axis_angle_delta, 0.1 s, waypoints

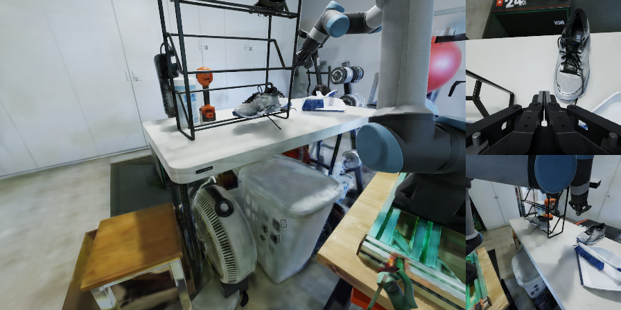R 670 -353 237, 56 7 -83, -11 -98 -16, 1. Camera 52 653 260, 68 -59 -43, -67 -75 -2

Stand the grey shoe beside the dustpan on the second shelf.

position: 1.1 -0.4 -0.3; rotation: -0.16 0.75 0.65 0.2; gripper: 1.8
